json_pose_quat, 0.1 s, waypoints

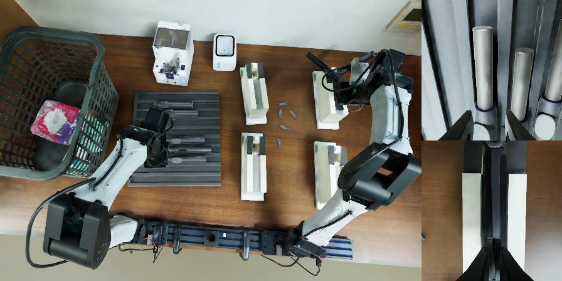R 476 -394 140, 37 -1 -93, 3 -100 2, 9. L 245 195 68, 9 -2 -100, 99 9 9, 24. Camera 51 20 897, 30 2 -95, 7 -100 1
{"right": {"position": [0.476, -0.394, 0.140], "rotation": [0.009, 0.981, 0.014, 0.191], "gripper": 0.009}, "left": {"position": [0.245, 0.195, 0.068], "rotation": [0.039, 0.674, 0.737, 0.025], "gripper": 0.024}}

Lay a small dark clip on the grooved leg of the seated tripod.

{"right": {"position": [0.473, -0.393, 0.131], "rotation": [0.004, 0.982, 0.015, 0.188], "gripper": 0.000}, "left": {"rotation": [0.041, 0.674, 0.737, 0.025]}}
